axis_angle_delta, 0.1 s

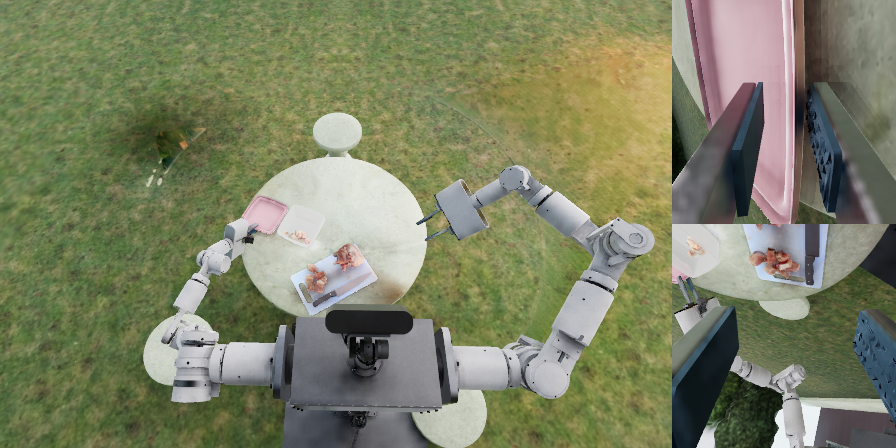R 435 -216 344, -13 68 -72, -88 -42 -24, 51. L 612 437 29, 73 -35 -59, -54 25 -80, 19. Camera -121 42 1355, 50 3 -87, 2 -100 -2

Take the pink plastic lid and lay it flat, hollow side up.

right position: 0.0 0.0 0.0; gripper: 5.0
left position: -1.0 0.5 0.3; rotation: 0.84 0.00 0.55 0.3; gripper: 1.8
